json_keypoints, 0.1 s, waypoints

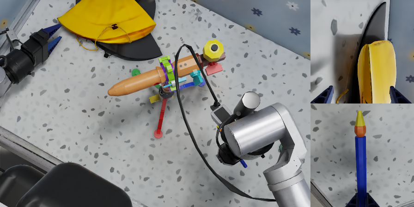R 351 -252 269, -5 0 -100, 89 -46 -5, 8. L 454 412 50, 92 -9 -39, 39 -3 92, 63. Camera 191 -101 1317, 16 9 -98, 48 -87 0
{"right": {"points": [357.6, -251.8, 388.9, 338.7, -245.7, 269.7, 363.9, -258.8, 268.5]}, "left": {"points": [343.5, 422.0, 96.9, 469.6, 410.4, 88.5, 437.6, 413.1, 12.2]}}

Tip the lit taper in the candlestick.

{"right": {"points": [358.6, -266.7, 385.4, 346.7, -272.4, 265.7, 365.0, -280.5, 266.0]}, "left": {"points": [343.0, 421.0, 98.0, 469.0, 409.2, 89.0, 437.3, 412.2, 13.6]}}
